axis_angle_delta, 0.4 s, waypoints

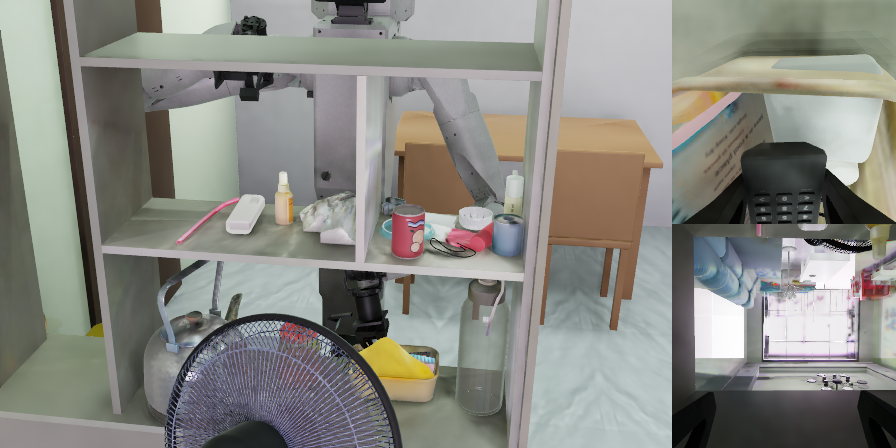R 396 -214 660, 92 3 -38, -3 100 0, 89. L 520 120 77, 22 21 -95, -98 5 -22, 46. Camera 2165 284 1066, -92 -14 -37, -16 99 0

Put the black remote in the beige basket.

left position: -0.1 -0.1 -0.1; rotation: -0.32 0.91 -0.26 0.1; gripper: 6.1
